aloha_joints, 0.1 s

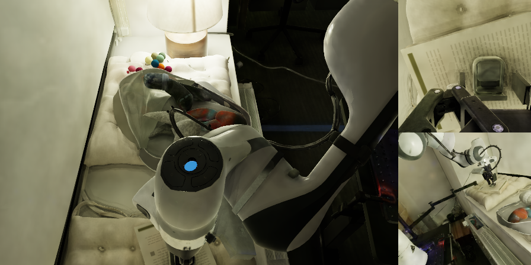R joints 8 41 25 -89 -24 130 26, 640 338 115, 8 3 -100, -25 97 1, 61. Camera 582 513 744, 8 -62 -78, -99 -13 0
[0.140, 0.717, 0.434, -1.545, -0.412, 2.269, 0.448, 0.69]

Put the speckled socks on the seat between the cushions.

[0.143, 0.719, 0.430, -1.544, -0.415, 2.274, 0.457, 0.69]
